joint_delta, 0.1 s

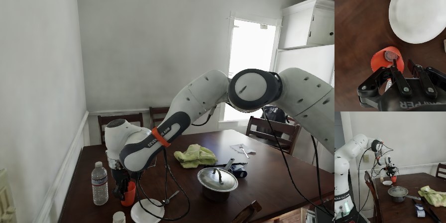R joints 2 51 20 -83 -32 132 7, 701 191 69, 8 -14 -99, -49 85 -16, 35. Camera 179 566 581, 61 -77 -22, -78 -62 3

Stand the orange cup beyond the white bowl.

R487466517482515480489499
